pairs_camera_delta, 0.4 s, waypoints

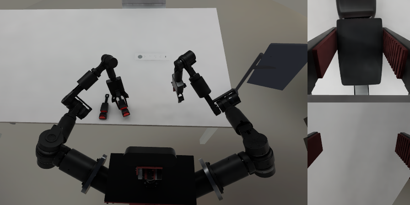R 160 -41 1292, 9 42 90, 31 85 -43, 84. L -217 26 1330, 18 79 59, -95 30 -12, 50. Camera 1248, -2 -46 -89

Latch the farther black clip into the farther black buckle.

R: position x=+0 y=+0 z=+0 grip=+1 | L: position x=-51 y=+17 z=+23 rotation rx=+0.6 ry=+9.8 rz=+20.8 grip=-40
